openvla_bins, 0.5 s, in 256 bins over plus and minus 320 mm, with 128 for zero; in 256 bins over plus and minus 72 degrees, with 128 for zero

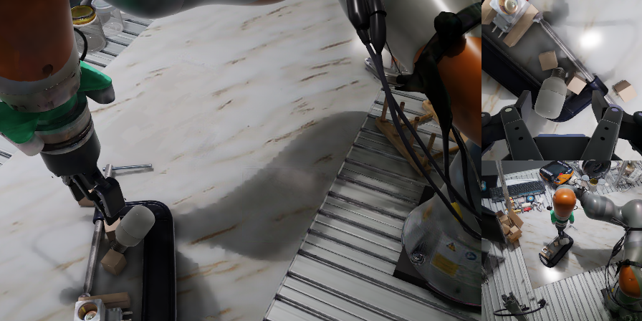R -219 70 789, 6 67 74, -76 -45 46, 71. Camera 750, -5 -66 -75

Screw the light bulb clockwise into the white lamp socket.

132 127 139 119 126 149 202
